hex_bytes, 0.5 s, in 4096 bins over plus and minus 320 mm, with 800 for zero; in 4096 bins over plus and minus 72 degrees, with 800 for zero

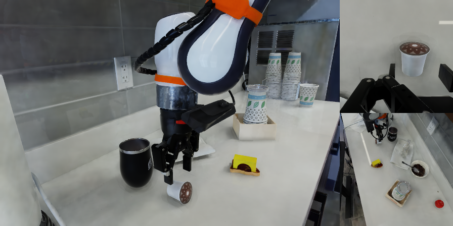R 8 300 455, -1 100 -1, -65 -2 -76, 66. Camera 368, -1 31 95, 100 4 0

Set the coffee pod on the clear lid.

8008007FF800800800400
